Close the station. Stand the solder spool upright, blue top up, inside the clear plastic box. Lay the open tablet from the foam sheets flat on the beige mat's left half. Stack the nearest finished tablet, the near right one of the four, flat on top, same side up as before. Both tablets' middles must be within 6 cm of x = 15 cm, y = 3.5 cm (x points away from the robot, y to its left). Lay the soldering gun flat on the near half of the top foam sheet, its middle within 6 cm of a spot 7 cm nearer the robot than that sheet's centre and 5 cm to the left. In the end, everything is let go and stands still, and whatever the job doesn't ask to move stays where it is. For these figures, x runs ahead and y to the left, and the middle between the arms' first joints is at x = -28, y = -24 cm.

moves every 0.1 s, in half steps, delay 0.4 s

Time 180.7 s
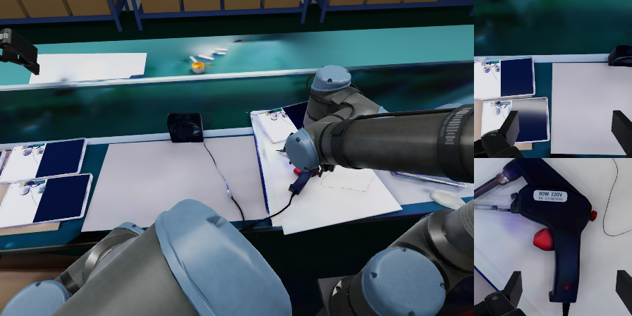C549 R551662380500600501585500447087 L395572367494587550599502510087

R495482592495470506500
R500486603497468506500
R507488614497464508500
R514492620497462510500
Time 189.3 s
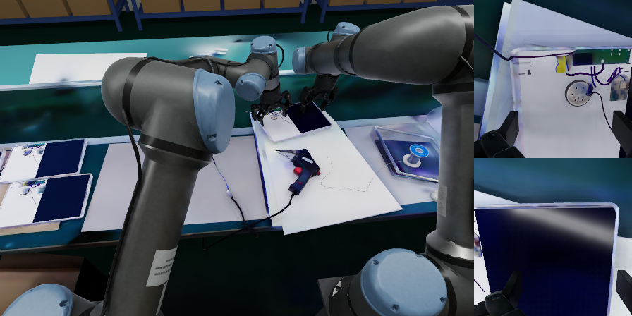C549 R571674460481598493592520534088 L534674448520598506591479535087

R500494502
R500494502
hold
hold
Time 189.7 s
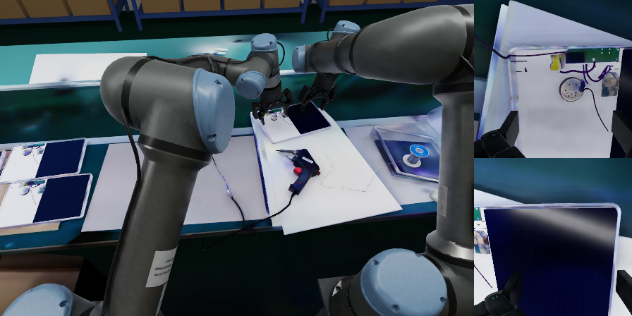C549 R571673460481598493592520534087 L534673448520598507591479535087

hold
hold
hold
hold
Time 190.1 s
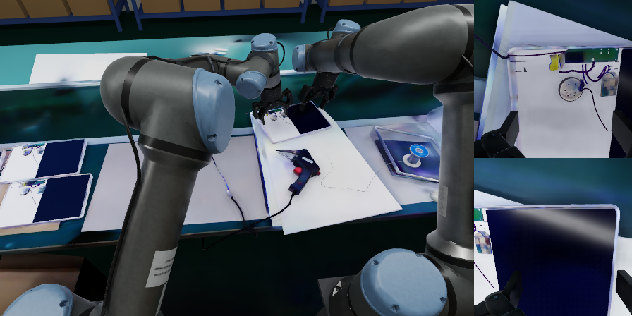C549 R571672461481598493592520534087 L534672448520598507591479535087

R506502503 L492502497
R510502503 L489504495
R510502503 L487506492
R506512501 L491510495
R504516500 L492512497
R504516500 L494512499
R502516500 L496514500
R502516498 L498516498
R500518498 L498518498
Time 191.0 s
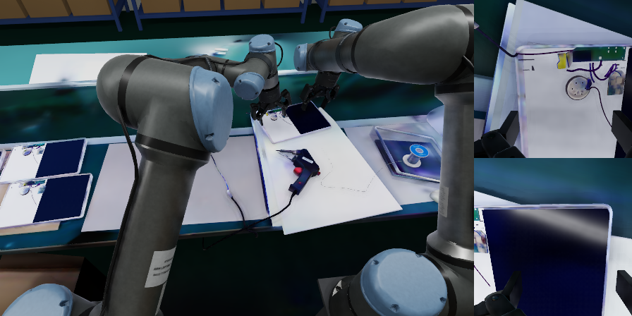C549 R572672461481598494592520534087 L533673447520598507591478535087

R500516498 L498518498
R500516498 L498516498
R500514498 L498516498
R498514498 L498516498
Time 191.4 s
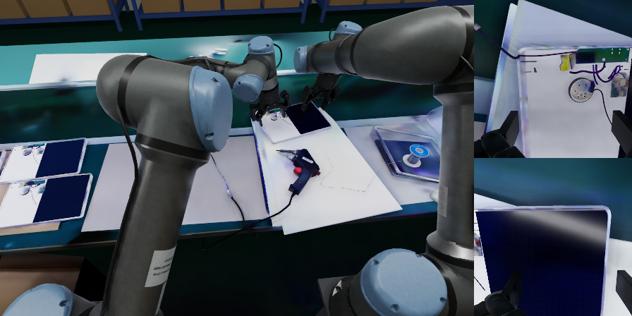C549 R573674462481598494592520534087 L532674447521598507591478535087

R498514498 L500516500
R498512498 L500512500
R498510496 L502510500
R496508496 L504506500
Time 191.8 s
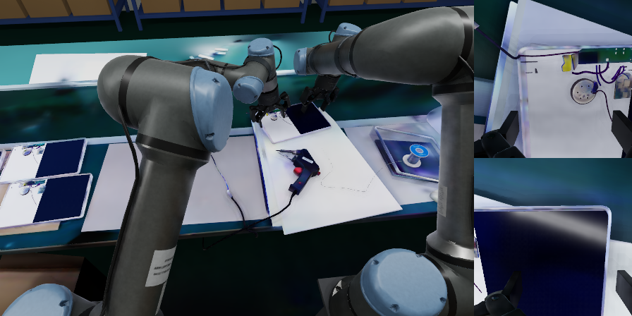C549 R573675462481598494592520534087 L532675447521598507591478535087

R494508495 L504508500
R494506497 L504508500
R496506498 L502508500
R496504498 L504508498
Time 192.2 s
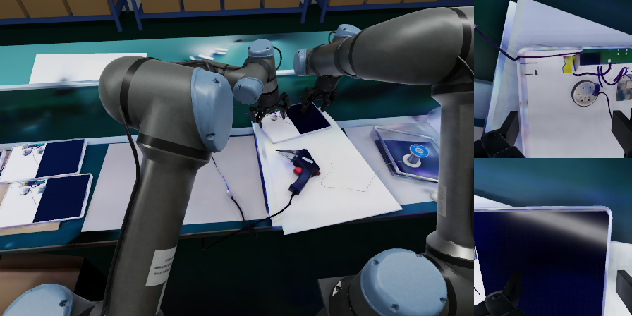C549 R573676462481598494592520534087 L532676448521598507591478535087

R496504498 L504508498
R494504497 L506508501
R496502498 L502506500
R496502498 L504508500
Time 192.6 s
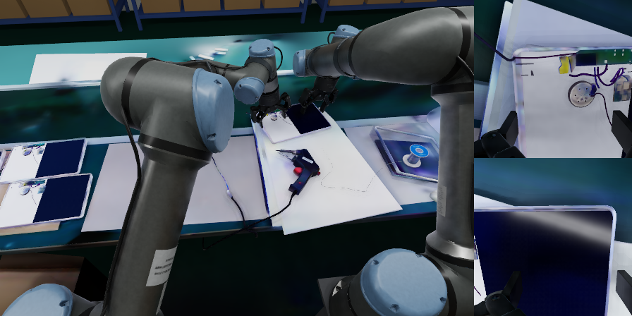C549 R572677461481598494592520534087 L533676448521598507591478535087

R494502497 L504506500
R493502495 L506506501
R493500495 L504506500
R494500495 L504506500
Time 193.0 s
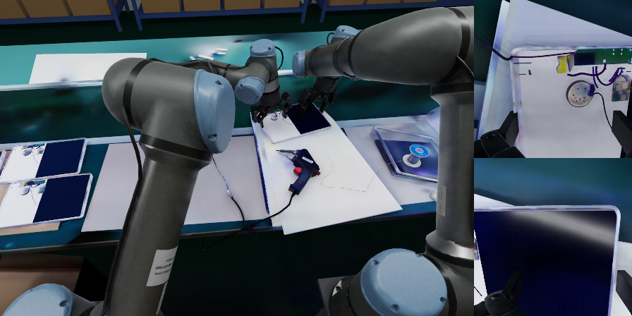C549 R571677461481598494592520534088 L534677448520598507591478535087

R494500497 L504504498
R494500497 L504504498
R494500497 L504504498
R492500497 L506504499
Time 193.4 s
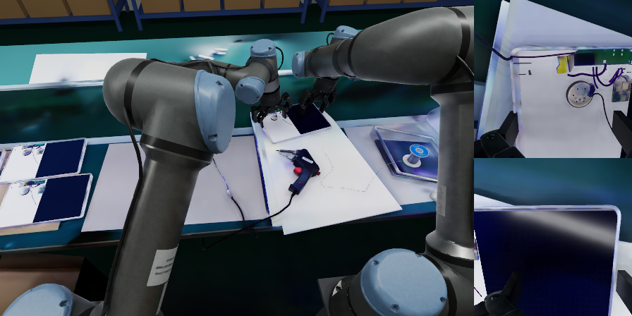C549 R571677461481598494592520534088 L534677448520598507591479535088

R492500497 L504504498
R494500497 L504504498
R494500497 L504504498
R492500497 L506504499
R492500497 L506504499
R492500497 L504504498
R494500497 L504504498
R496500498 L502506498
R500500500 L500506498
L498506498
L498508496
R500502500 L498508498
L498506498
L500504500
R498502500 L502504500
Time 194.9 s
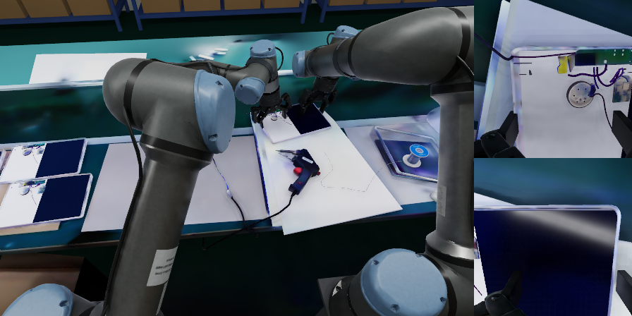C549 R572677461481598493592520534088 L534677448520598507591478535087

R496502500 L504504500
R496500500 L504504500
R494500497 L506506501
R494500497 L508504501
R494500497 L508504501
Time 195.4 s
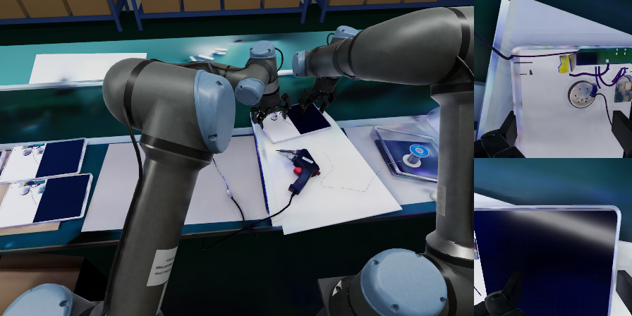C549 R572677461481598493592520534088 L534677448520598507591478535087

R494498497 L506502501
R494494497 L506498501
R492490497 L506494499
R492484497 L506488499
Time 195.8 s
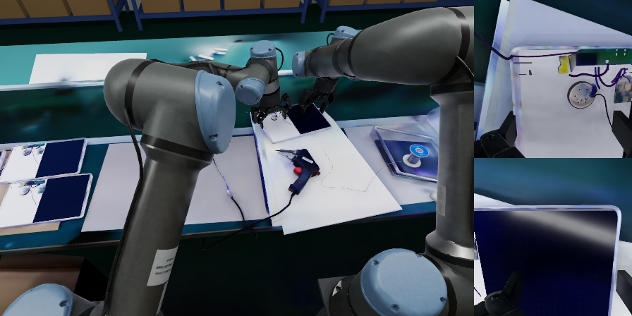C549 R572677461481598493592520534088 L534678448520598507591479535088

R492478499 L506482501
R492472501 L506474501
R494470501 L506472501
R492478501 L506478501
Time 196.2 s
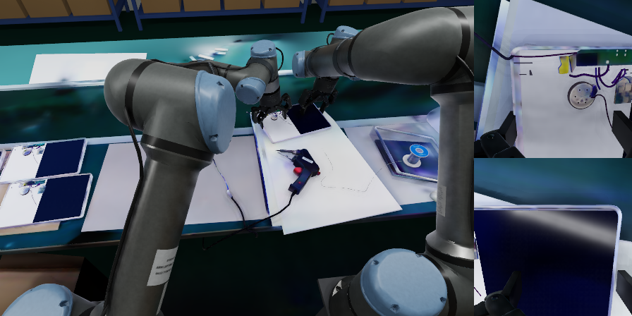C549 R572677461481598493592520534088 L534677448520598507591479535088

R494488499 L506488501
R494494499 L506496501
R494494499 L506496501
R494494499 L506496501
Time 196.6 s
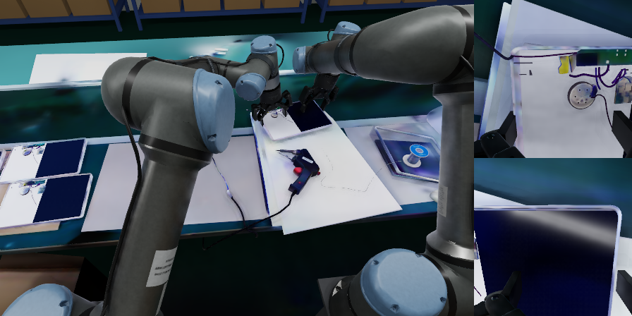C549 R572673461481598493592520534088 L534674448520598506591479535088

R494494499 L506496501
R494494499 L506496501
R494494499 L506496501
R494494499 L506496501
R494494499 L506496501
R494494499 L506496501
R494494499 L506496501
R494494499 L506496501
R489490493 L502492496
R483486486 L497488490502502500500
R478482479 L492484483
R474482477500502502500 L488482481
R475480475 L488482481500504498500
R475480475 L488482481
R477480475 L488484481
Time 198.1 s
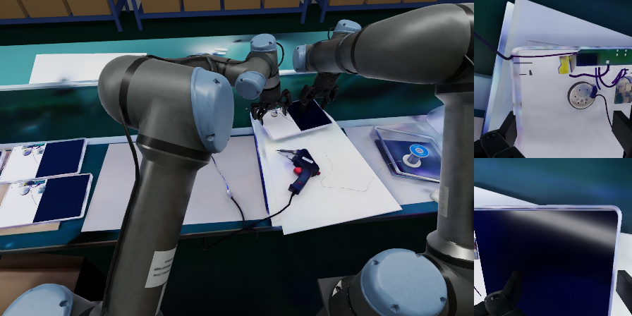C549 R571672459481598493592520534088 L533672447519598506591479535088

R475482475 L487484476
R473482473500502502500 L486484478
R475484475 L488486479502504498500
R475484473 L488488479
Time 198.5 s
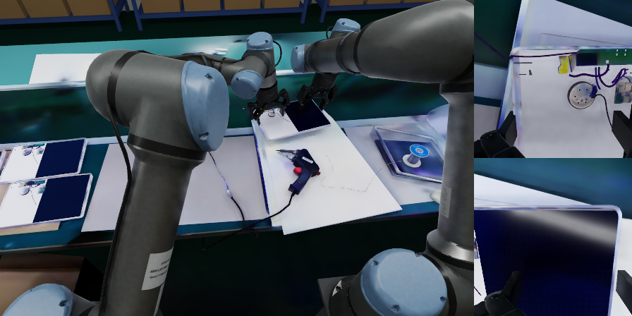C549 R568669455481598493592520533088 L530670443520598506592480534088

R475486475502502500500 L486488478
R473486473 L486488478
R475486475 L488488479
R475488473 L488488479500504498500
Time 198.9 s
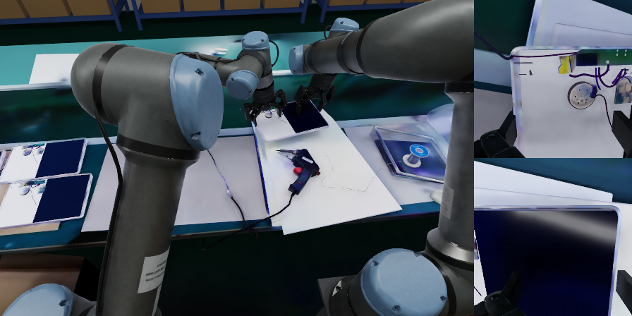C549 R565667451481598493593521532088 L527667439520598506592480533088

R475488473 L486490478
R473490471500502502500 L487490476
R475488473 L487492476
R475490473 L486492478502502500500
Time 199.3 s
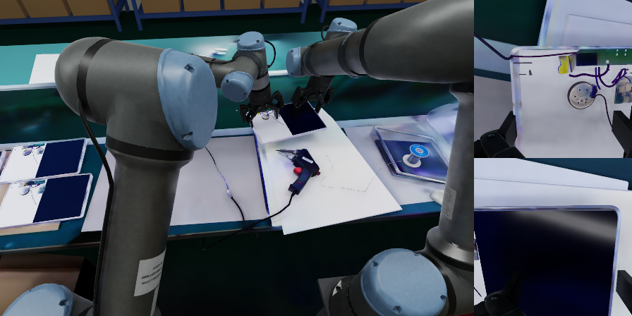C549 R561665447481598494593520531088 L523666435520598506592479532088

R475490473 L486494478
R473492471500502502500 L485494476502504500500
R473492473 L486494478
R473492473 L486494478
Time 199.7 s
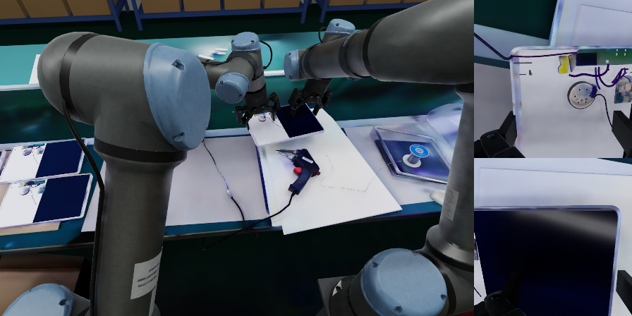C549 R558664442481598494593520530088 L520664431520598505593479531088

R475494473 L486496478500502498500
R473494471500502500500 L485496476
R475494471 L486496478
R475494473 L486496478500504498500
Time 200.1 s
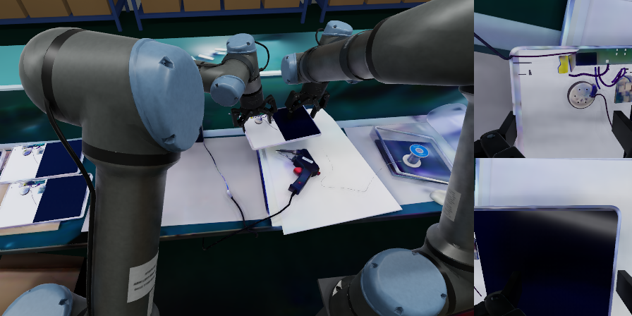C549 R555663437480598494594520528088 L516664427519598506593480529088

R475496473 L487498476
R473496471502502502500 L487498476
R475496471 L487498476
R475496473 L486498478502502498500
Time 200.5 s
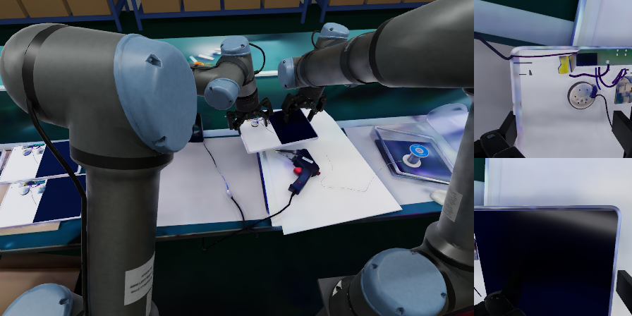C549 R551663433481598494594520527088 L513663423519598505594480529088

R473496473 L487498476
R473496471500502502500 L487498476502504498500
R475496471 L486498478
R475496473 L486498478
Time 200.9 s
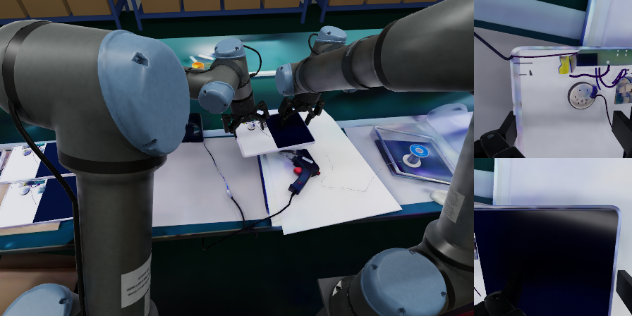C549 R548663428481598495594520526088 L509663418520598505594480528088

R475496473 L486498478500502498500
R473494471500502500500 L485498476
R475496473 L486500478
R473496473 L486500478500504498500
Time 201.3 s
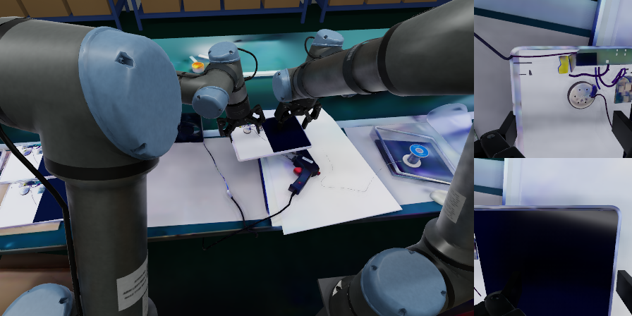C549 R545663423480598495595520525088 L506663414520598505594480526088

R473496475500502502500 L486500478
R471496472 L484498478
R473496475 L486498478
R473496475 L484498480502502498500
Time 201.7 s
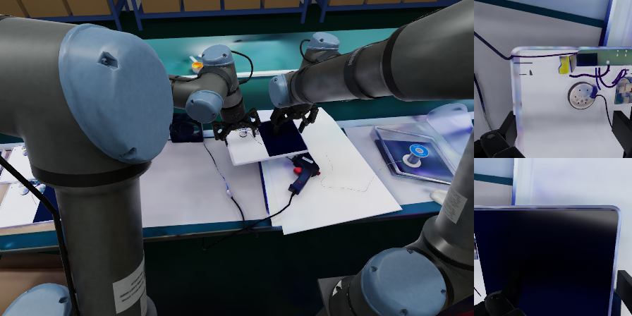C549 R541663419481598495595520524088 L502663410520598504595480525088

R470496476502502502500 L482498480
R469496476 L480500480502504498500
R470498476 L482500482
R470496478 L482500484
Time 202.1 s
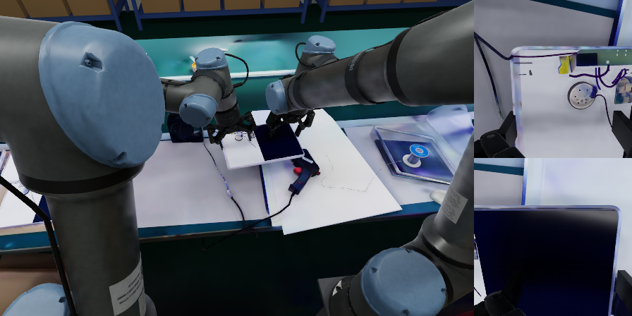C549 R538663414481598495595520523088 L499663406520598504595480524088

R468498478 L480500484500502498500
R466496480500502502500 L478500483
R468498480 L480500484500504498500
R468496482 L480500486
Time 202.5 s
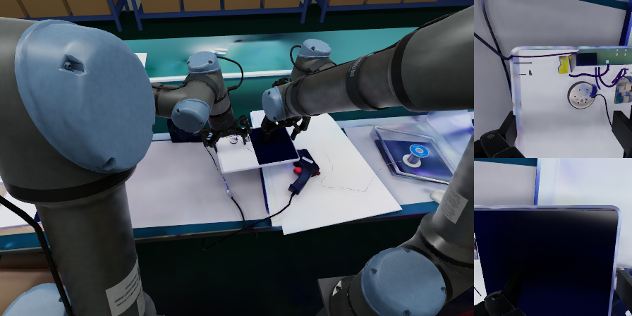C549 R533663410480598496596520522088 L494663402520598504595480523088

R466498482 L477500487
R464498484502502502500 L475502487
R466498484 L477500489500504498500
R466498484 L477502489
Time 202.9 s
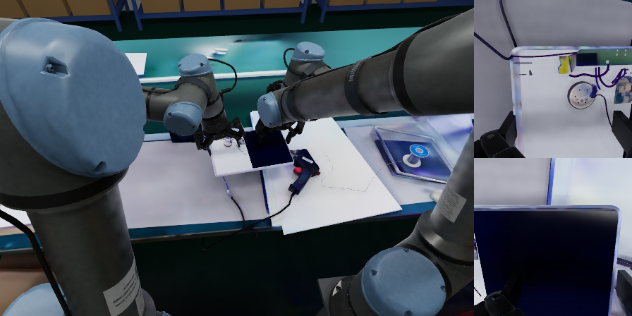C549 R529663407480598496596520521088 L490663399520598504595480522088

R465498486500500500500 L477502489
R463498488 L475504489
R465498488500502502500 L477502491
R463498490 L475502493500504498500
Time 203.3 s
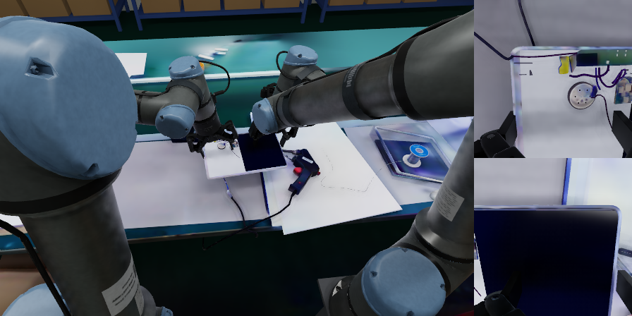C549 R523664404480598496596520519088 L484664397520598504596480520088

R463500490 L475502493
R461500489500502500500 L473502493
R463500492 L475502493
R463500492 L475502493
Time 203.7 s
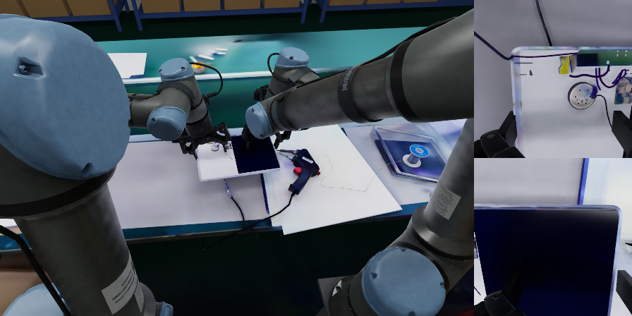C549 R518664402480598496596520519088 L479664396520598503596480520088

R462500494 L475504493500502498500
R460498493 L473504493
R462498494502502502500 L475504493500504498500
R462498494 L474502495
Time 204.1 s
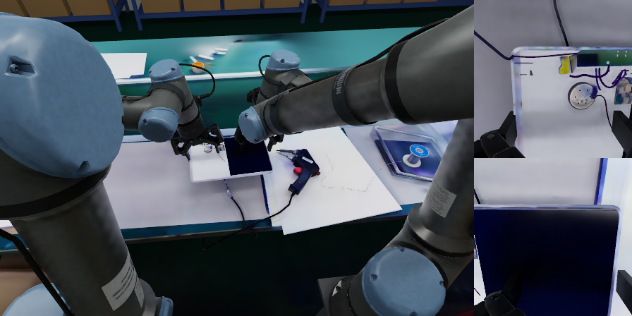C549 R513665400481598496597520517088 L473665395520598503596480519088

R462500494 L475504493
R461502491 L475504493
R460498493 L475504493500502498500
R460498493502502502500 L474502495
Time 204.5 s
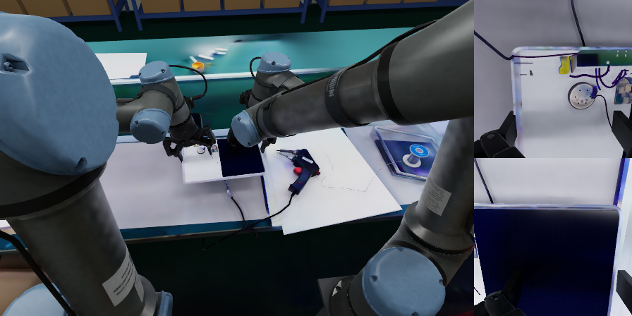C549 R507665399480598497597520516088 L468665394520598503596479517088

R460498493 L475504493
R460498493 L475504493500502498500
R462498494 L477504493
R460498493500502502500 L474502495500504498500
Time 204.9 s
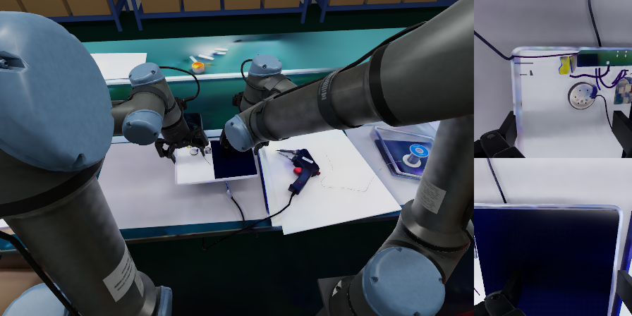C549 R502666398481598497597520516088 L462666393520598503596479517088

R460498493 L475504493
R460498493 L473504493
R462498494 L475504493
R460498493 L475504493500502498500
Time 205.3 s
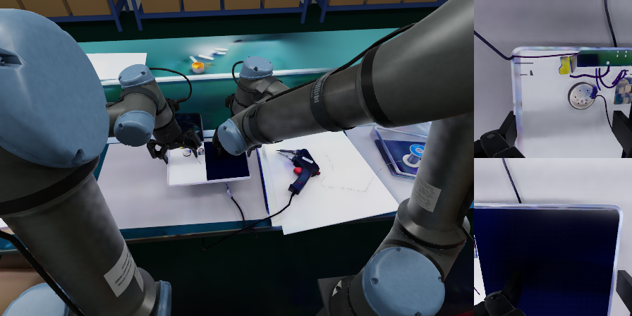C549 R496666396480598497597520515088 L457666392521598503597479516088

R460498493502502502500 L475504493
R460498493 L473506493500504500500
R462498494 L475504493
R460498493 L475506491
